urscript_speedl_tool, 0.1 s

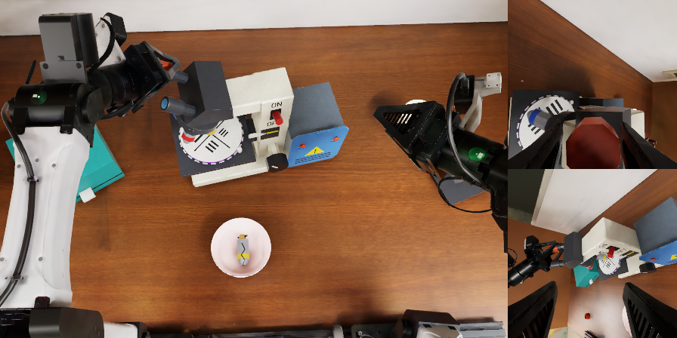R 195 520 277, -68 39 62, 52 85 4, 57. L -139 577 396, 46 63 63, 70 -69 18, 49. Camera 888, 1 93 37, 100 -1 0

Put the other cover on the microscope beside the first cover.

speedl(in_tool([0.000, 0.000, 0.000, 0.00, 0.00, 0.00]), a=5) # right
rq_move(95) # right
speedl(in_tool([0.012, -0.008, -0.035, 0.08, 0.08, 0.02]), a=5) # left
rq_move(118) # left
